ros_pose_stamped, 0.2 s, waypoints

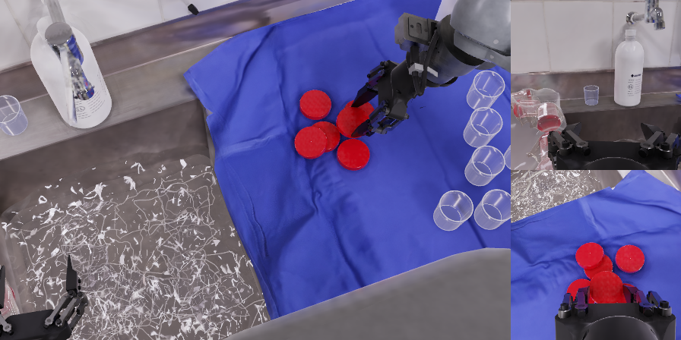R 490 -310 48, 15 39 -91, 92 -39 -1, 51. L 413 202 98, 95 -18 -27, -18 -98 1, 89. Camera 81 7 978, 38 -14 -92, -34 -94 0
right_pose: {position: {x: 0.4904, y: -0.3103, z: 0.0476}, orientation: {x: -0.815, y: -0.538, z: -0.174, w: 0.121}}
right_gripper: {position: 0.0512}
left_pose: {position: {x: 0.4128, y: 0.2020, z: 0.0976}, orientation: {x: 0.795, y: -0.069, z: 0.600, w: 0.059}}
left_gripper: {position: 0.0894}

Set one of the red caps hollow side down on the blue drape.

right_pose: {position: {x: 0.5076, y: -0.3461, z: 0.0500}, orientation: {x: -0.815, y: -0.540, z: -0.174, w: 0.117}}
right_gripper: {position: 0.0101}
